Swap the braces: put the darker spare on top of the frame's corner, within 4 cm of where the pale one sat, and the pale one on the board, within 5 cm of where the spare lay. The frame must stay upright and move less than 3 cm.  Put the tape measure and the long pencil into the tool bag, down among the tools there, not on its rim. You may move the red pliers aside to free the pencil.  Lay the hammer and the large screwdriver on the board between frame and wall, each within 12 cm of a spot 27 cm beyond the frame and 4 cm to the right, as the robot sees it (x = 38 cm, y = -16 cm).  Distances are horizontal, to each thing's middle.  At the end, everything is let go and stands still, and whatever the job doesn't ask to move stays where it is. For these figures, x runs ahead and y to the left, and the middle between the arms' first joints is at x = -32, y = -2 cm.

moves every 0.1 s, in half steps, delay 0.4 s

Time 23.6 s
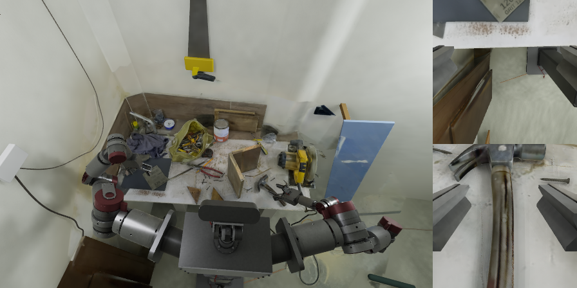C557 R583850387453569556576499565058e665764294 L393788385502600502600499491082e352743361

R498510502
R498504500500498500460
R500500502500498500460
R500500502500500500466
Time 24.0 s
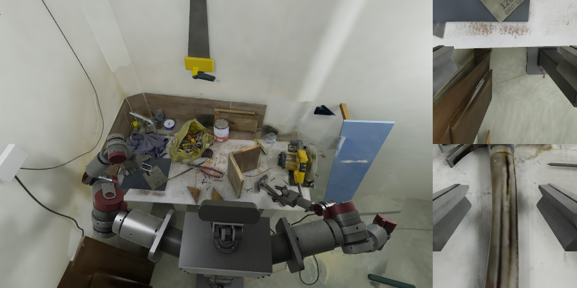C557 R583856387453569555576500565058e664765296 L393788385502600502600499491082e352743361

R500500502500500500485
R500500500500500500487
R502500500500500500487
R500500500500500500487
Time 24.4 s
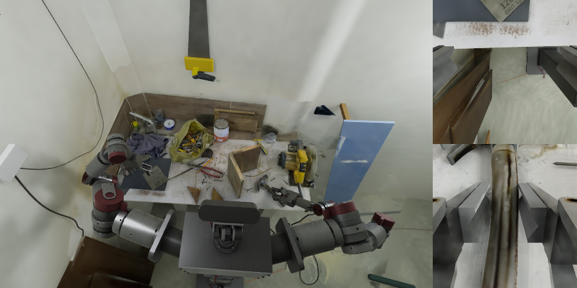C557 R582857387452568555575500566024e664765297 L393788385502600502600499491082e352743361

R500494500
R500490498
R500478500
R500466504
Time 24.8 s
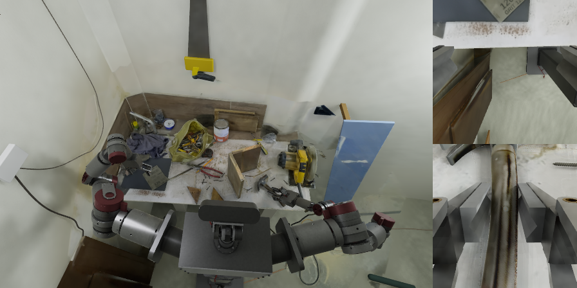C557 R582857387452568555575500566024e664765297 L393788385502600502600499491082e352743361

R502450506
R503438510
R503442510
R503446508
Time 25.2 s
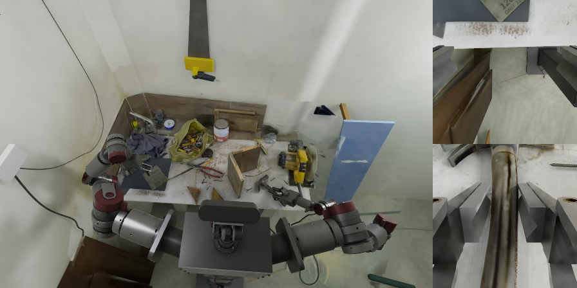C557 R583855386452569554576500565024e664765296 L393788385502600502600499491082e352743361

R502462506
R502476504
R500486504
R500494502
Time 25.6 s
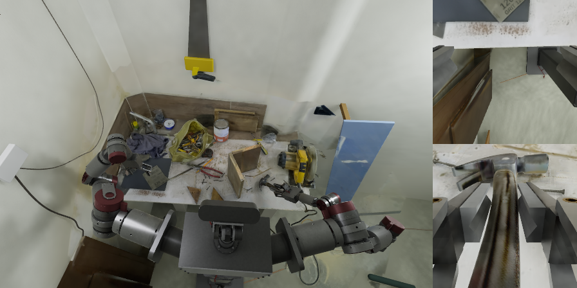C557 R583843388452569554576501565024e666762294 L393788385502600502600499491082e352743361

hold
hold
hold
R503488512
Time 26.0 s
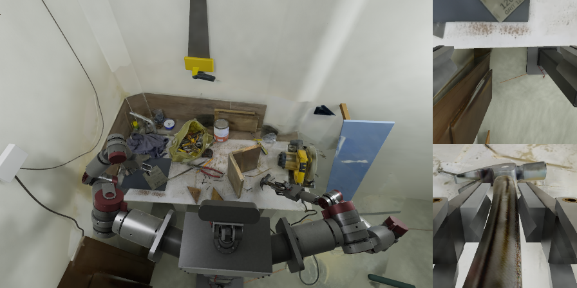C557 R583839389453569554576500565023e667761295 L393788385502600502600499491082e352743361

R506476522500504502490
R509452543502508502490
R512436557504508502490
R520422579504510502490
R524416591504512502490
R521424605506512502490
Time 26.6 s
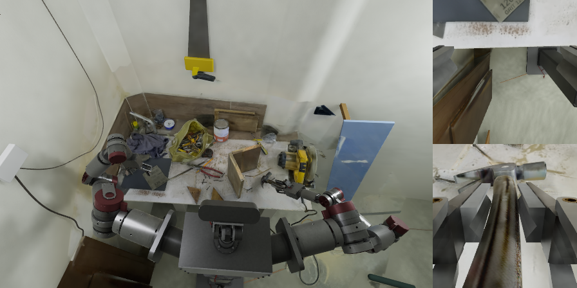C557 R584835392453569555577501564023e668760296 L393788385502600502600499491082e352743361

R522440611504512502490
R508466614504506502490
R494492615
R469518602502498504490
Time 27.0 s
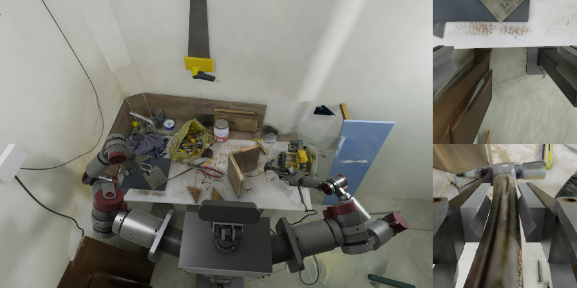C557 R589820409458567561582500557023e666761305 L393788385502600502600499491082e352743361

R452536590502494504490
R439546568500492504490
R436554557500492504490
R435554545500492502490
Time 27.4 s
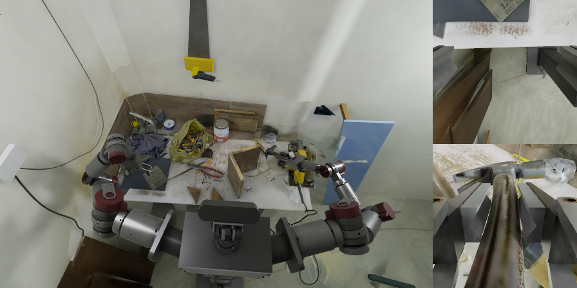C557 R591817432460566563584499554023e658764320 L393788385502600502600499491082e352743361

R437552539498494502490
R440550532498494502490
R446548528498494502490
R455546521
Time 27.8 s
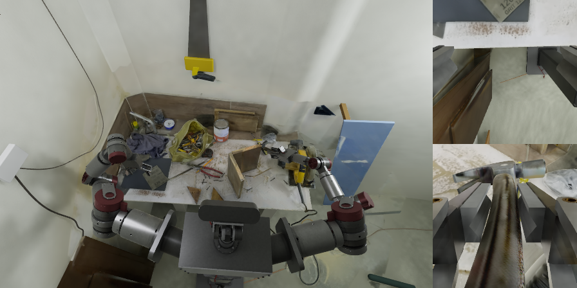C557 R581829446456566561581499559023e643768332 L393788385502600502600499491082e352743361

R463544519496500500490
R477544510
R484538505496502498490
R498540498494506498490
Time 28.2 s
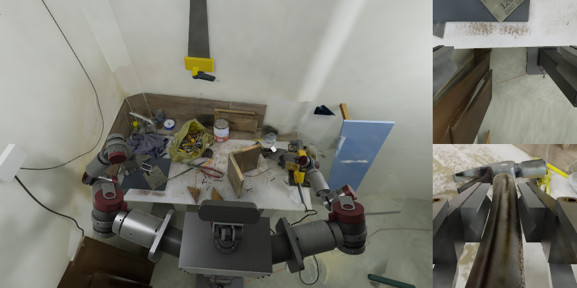C557 R572841452454567558578499563023e630770339 L393788385502600502600499491082e352743361

R502538498496504496490
R504534498496504496490
R502526498496504498490
R500518498
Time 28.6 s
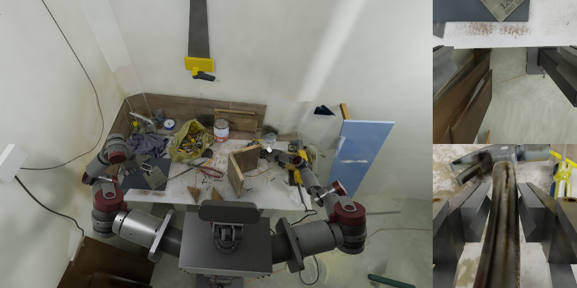C557 R567849455455568558579501561023e620769344 L393788385502600502600499491082e352743361

R498512498498502498490
R500506498498502498514
R500502498500500500513
R500500500500500500509
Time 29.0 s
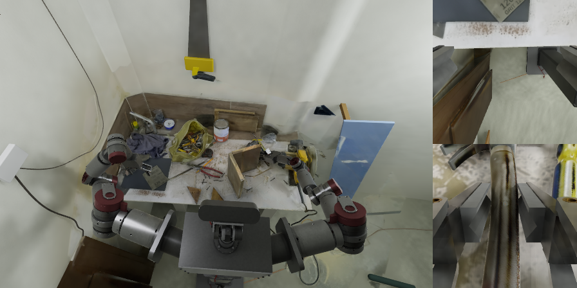C557 R568855455458570557581501559024e615768345 L393788385502600502600499491082e352743361

hold
hold
hold
hold
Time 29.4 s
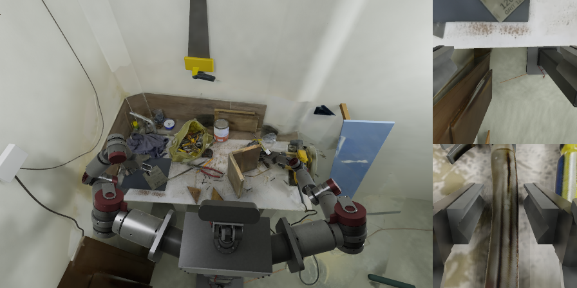C557 R568856454459571557581501558035e614768345 L393788385502600502600499491082e352743361

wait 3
R502492498
R504480496
R511464489
R517450485
R536440471504498498510
R547432463504500498510
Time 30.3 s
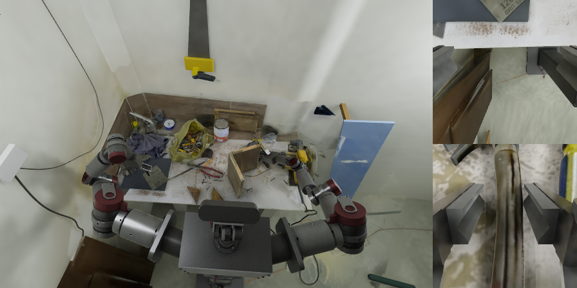C557 R568855454459571557582502558035e616769344 L393788385502600502600499491082e352743361

R563432451504502498513
R568428447504504500508
R574426443504504500512
R574420443506504500509
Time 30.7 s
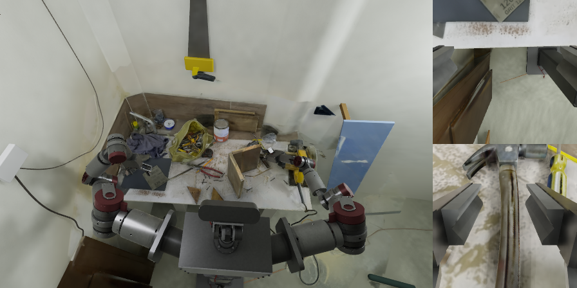C557 R571843449458571557582502558041e630770339 L393788385502600502600499491082e352743361

R564420437506506500506
R555420434504506500500
R542436435504504500500
R532452436
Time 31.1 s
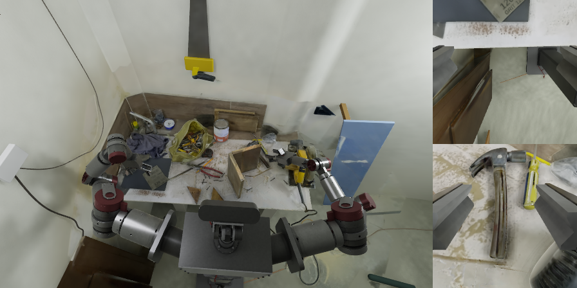C557 R583825438458568561583502555056e649767327 L393788385502600502600499491082e352743361

R521472450502502498500
R512486465
R505496482
R504502496
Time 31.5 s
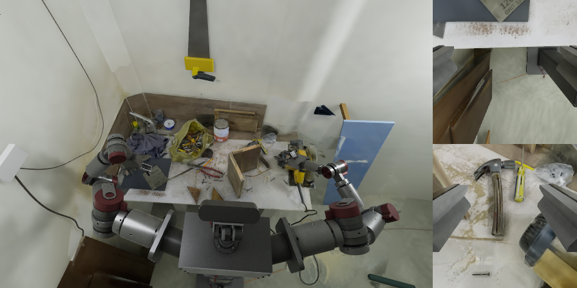C557 R592809425460565565585501552059e663761316 L393788385502600502600499491082e352743361

hold
hold
L506506500500508498500
L514510501502514498500
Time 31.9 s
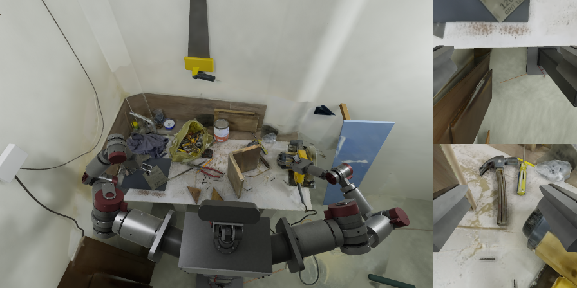C557 R593806418461565565586500552059e668757311 L393788385502600502600499491082e352743361

L528520500504526496500e479490487
L540528499503540492500e475490482
L542534497503546490500
L554540496505554488500
L556542496505556490500
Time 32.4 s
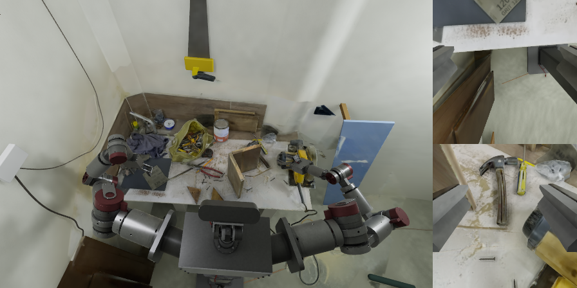C557 R593806418461565565586500552059e668757311 L396790385504600503598497482082e352744361

L558544494505556490500
L560544496505556488500
L558544496503554488500
L558542496503554488500
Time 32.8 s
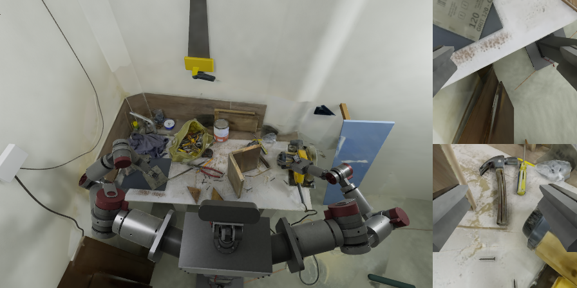C557 R593806418461565565586500552059e668757311 L406797385513599503583491445082e350745357

L558542496505556488500
L558542494505556488500
L560542494503556490500
L560542496503556490500
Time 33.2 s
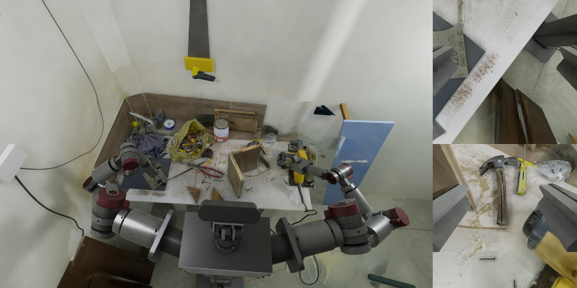C557 R593806418461565565586500552059e668757311 L419806385522597500549488414082e353751356

L562538498505554488500
L560540498505554488500
L562540498505556488500
L562538498505556488500
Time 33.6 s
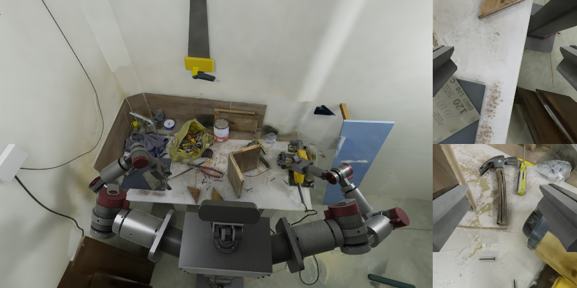C557 R593806418461565565586500552059e668757311 L431816384529595491505489401082e358754357

L562538498503556488500
L562538498503556488500
L564538497505556488500
L556534496505548490500
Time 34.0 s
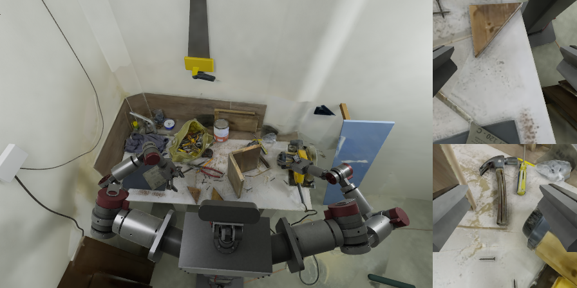C557 R593806418461565565586500552059e668757311 L443825383532593482461495408082e368757361

L550526496503542492500
L536518499502530494500
L526510500502518496500
L512504499502508498500
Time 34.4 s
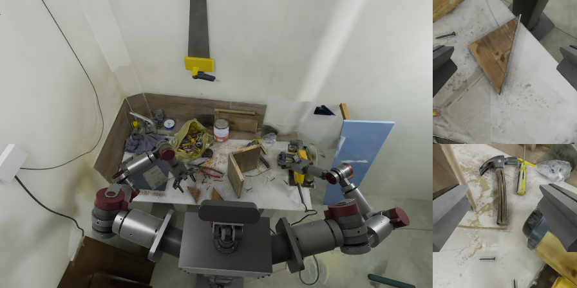C557 R593806418461565565586500552059e668757311 L455834383530591471425503434082e381757366

hold
hold
hold
hold
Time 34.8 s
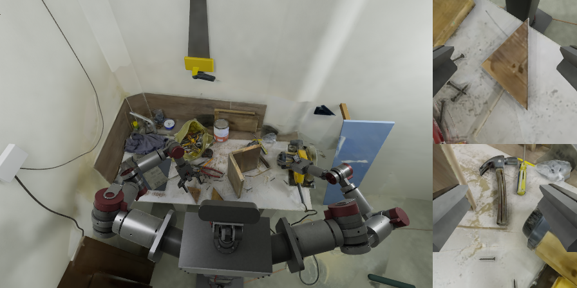C557 R593806418461565565586500552059e668757311 L461837382527590467414508450082e391756368

L500510502498500502500
L500520502
L504536504498500504500
L504552504496500506500
L506556502494500506500
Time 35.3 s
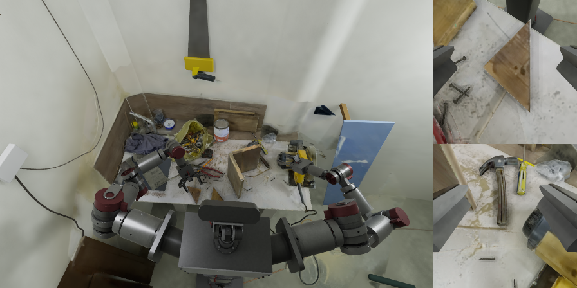C557 R593806418461565565586500552059e668757311 L462838382527590467414508450082e392756368

L504558504495500508500
L506550502496500506500
L508540497
L504530498
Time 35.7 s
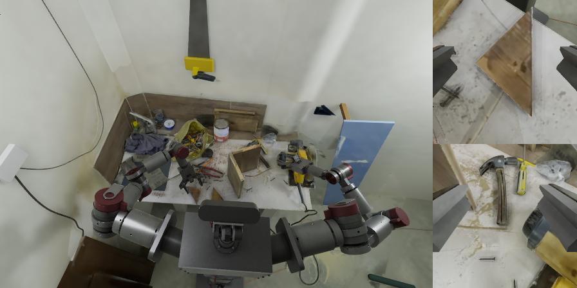C557 R593806418461565565586500552059e668757311 L462847383524590465413503450082e398756368

L504522498
L502514500
L502508500
L502504500500500500470
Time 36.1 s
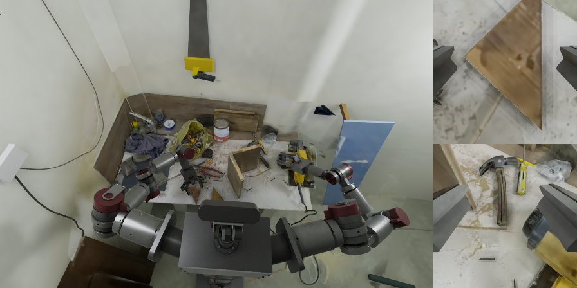C557 R593806418461565565586500552059e668757311 L462857383521590463413499450082e409755368

L502502500500500500470
L500500500500500500480
L500500500500500500486
L500500500500500500486
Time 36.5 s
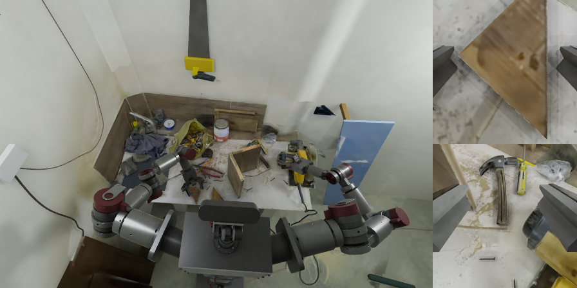C557 R593806418461565565586500552059e668757311 L462860383521590463413499450077e412755367

L500500500500500500486
L500496500
L500492500
L500482498
L500472498
L496468498
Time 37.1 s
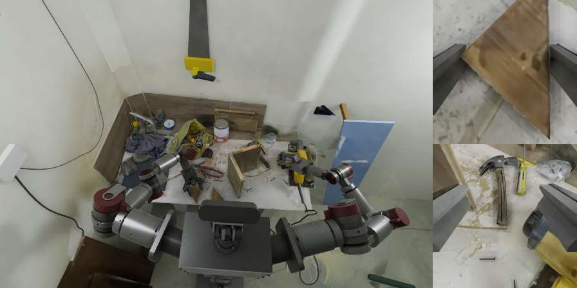C557 R593806418461565565586500552059e668757311 L463860383521590463413499450067e412755367

L496466498
L496474500
L496482500
L498490500
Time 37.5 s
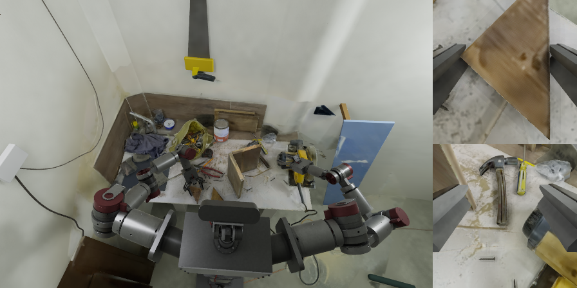C557 R593806418461565565586500552059e668757311 L464855383521590463413500450067e409755368

hold
hold
hold
L502488500500494500490
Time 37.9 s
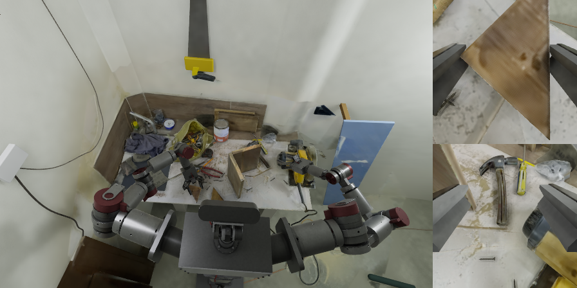C557 R593806418461565565586500552059e668757311 L463850383521590463413500450067e405755369

L502474500500486500490
L502450504500472500490
L504428506500460500490
L509410509502452500490
L513400511502444500490
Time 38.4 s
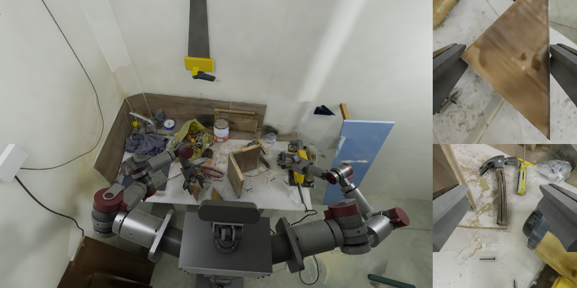C557 R593806418461565565586500552059e668757311 L464848383522590464415500447067e402755369

L519398517502444498490
L525398520502444498490
L538400521502444500490
L546402525504444500490
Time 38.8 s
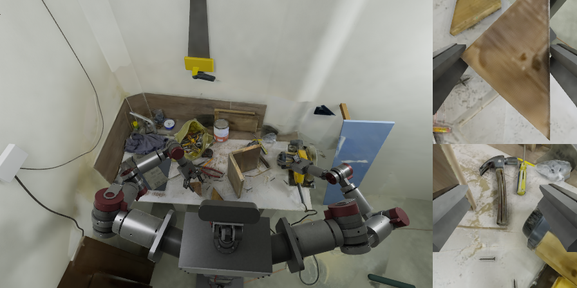C557 R593806418461565565586500552059e668757311 L467831384533591473439498421067e390756368

L554406530504444500490
L560410532504444500490
L571412535504446500490
L577418539504446500490
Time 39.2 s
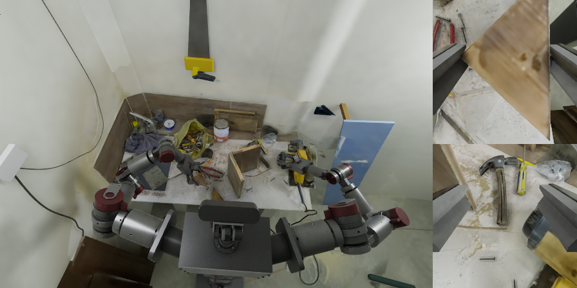C557 R593806418461565565586500552059e668757311 L472810388540591491483498402067e386754369

L583426540504446500490
L587432540504446500490
L593444542504444500490
L597454543504444500490
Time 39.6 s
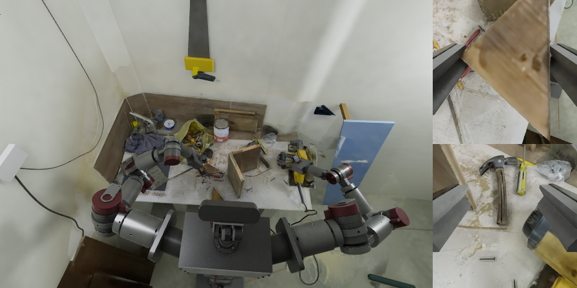C557 R593806418461565565586500552059e668757311 L485791396540591510529498404067e400747374

L591476538502450500490
L585496534502452500490
L564518524502464500490e572444463
L547530513502476502490e548456471
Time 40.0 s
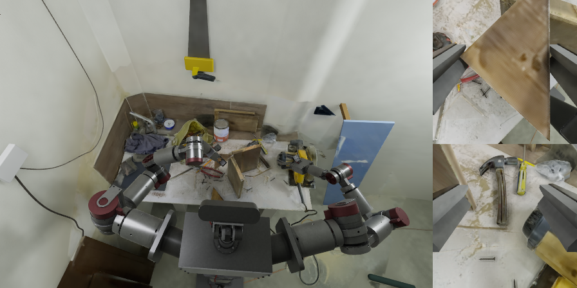C557 R593806418461565565586500552059e668757311 L503780406530591528569499428067e423734375

L521530511502486502490
L510524501
L502520500
L500512500e493490509
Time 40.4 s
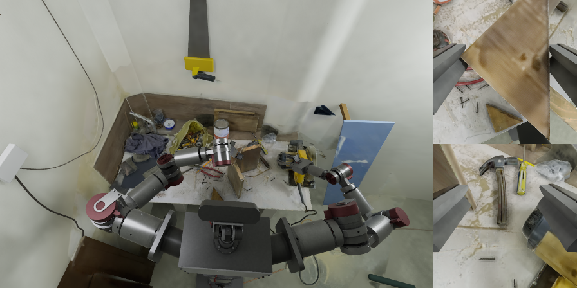C557 R593806418461565565586500552059e668757311 L518782413519591536589500454067e442723368

L500504500500500500514e493486509
L498498504500500500514
L500500500500500500511
hold
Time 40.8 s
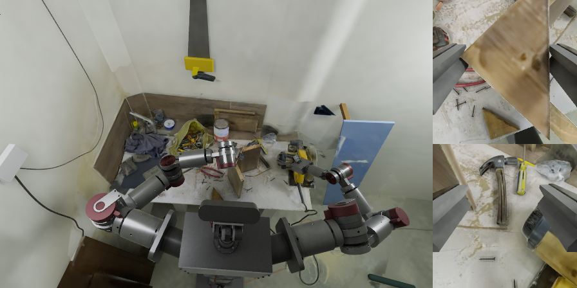C557 R593806418461565565586500552059e668757311 L520787413517591538590501457067e444722366

hold
hold
hold
hold
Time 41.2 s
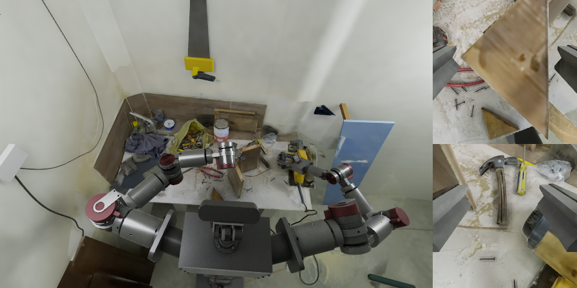C557 R593806418461565565586500552059e668757311 L520787413517591538590501457080e444720367

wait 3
L500490500
L500480500
L487470491498494498500
L475462480496488498500e483466517
L455472463492480501500e474468524
L438480452488472501500
L432508439486468499500
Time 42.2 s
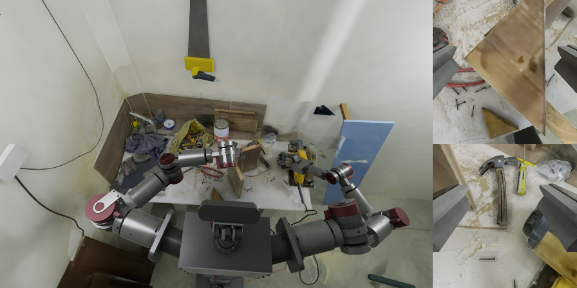C557 R593806418461565565586500552059e668757311 L519784413517591538591500458080e443719367

L429534431484464499500
L433562431482464499500
L443576434484464499500e469544510
L454590439482464499500e472546504
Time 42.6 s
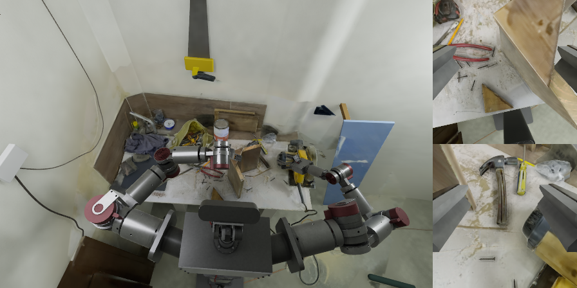C557 R593806418461565565586500552059e668757311 L509779403512594533597497476080e439716371

L462598447482464499500
L473608452482462499500
L481612455482464499500
L489614463482464499500
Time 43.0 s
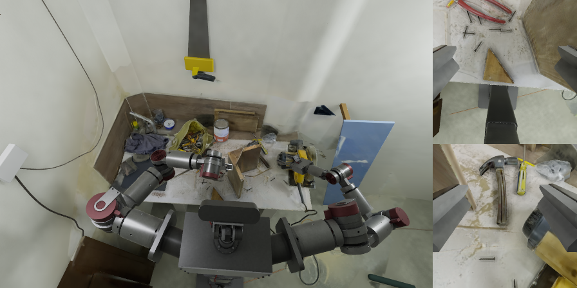C557 R593806418461565565586500552059e668757311 L496792389504597524600494506080e433725373

L496616468482462499500
L502602476484466499500e503534480
L505590482486472499500e507522481
L505560492492480501500
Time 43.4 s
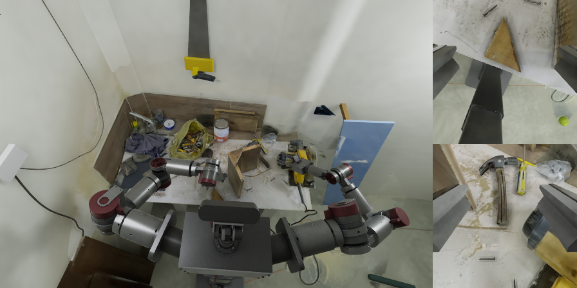C557 R593806418461565565586500552059e668757311 L492814380501599512594495535080e429738371

L503540492494488500500
L504520494496494500500
L502506498
hold
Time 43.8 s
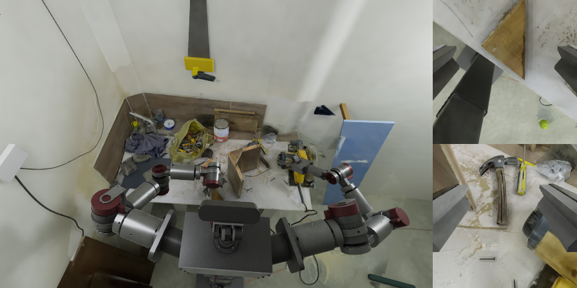C557 R593806418461565565586500552059e668757311 L492834376499600502582499557080e429745367

hold
hold
hold
L500510498
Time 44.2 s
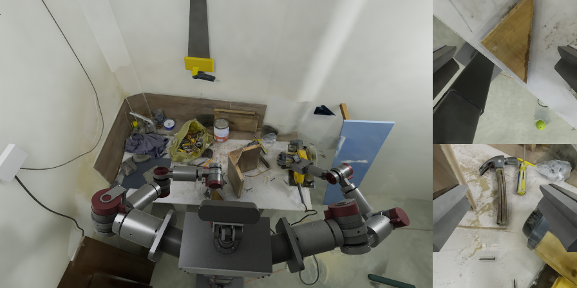C557 R593806418461565565586500552059e668757311 L492838375499600500580501560080e431747365

L500520498
L500538496
L502552496
L502558496500502498500
L502560496e507510485
L500552496e513504487
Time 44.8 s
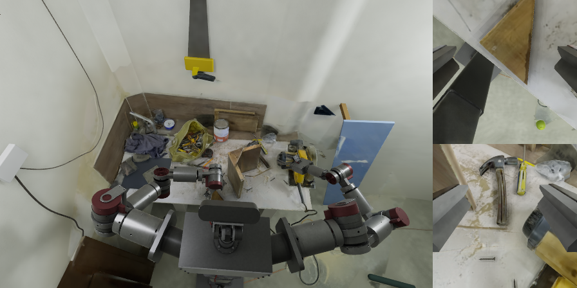C557 R593806418461565565586500552059e668757311 L492841375499600500580501560080e431748364

L500542498
L500532498
L500524496
L500516498
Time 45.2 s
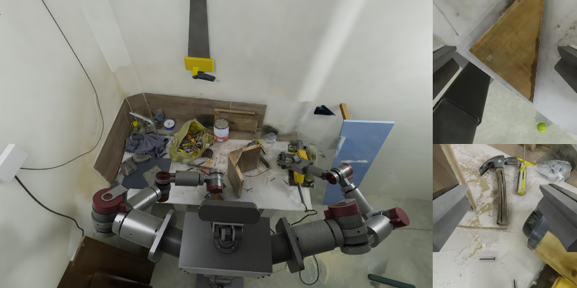C557 R593806418461565565586500552059e668757311 L493853375500600500580500560080e432751360

L500510498
L500504498500500500473e506492502
L500502500500500500473e506490504
L500500504500500500482
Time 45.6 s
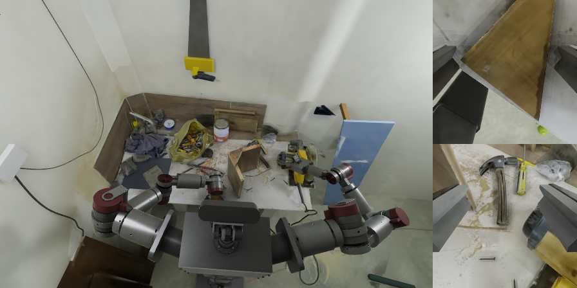C557 R593806418461565565586500552059e668757311 L493860375500600500580500560080e434752358

L500500502500500500485
L500500500500500500486
L500500500500500502486
L500496500
